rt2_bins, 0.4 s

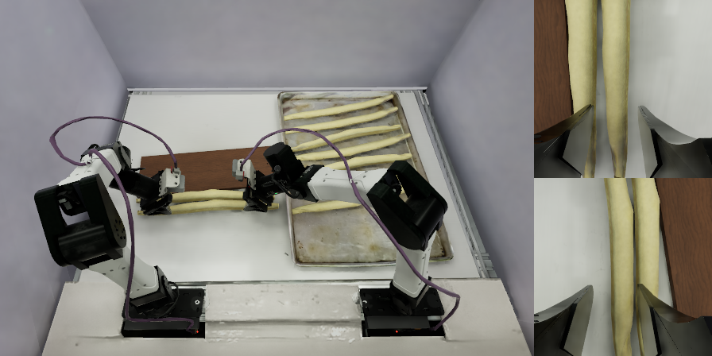R 273 97 64, 1 83 -55, 100 -2 -1, 45. L 267 319 60, 7 -61 -79, -99 -13 2, 46. Camera -109 45 859, 50 -1 -87, -1 -100 1

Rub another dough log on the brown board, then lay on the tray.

0 128 128 126 129 127 128 116 128 128 124 128 128 128 118
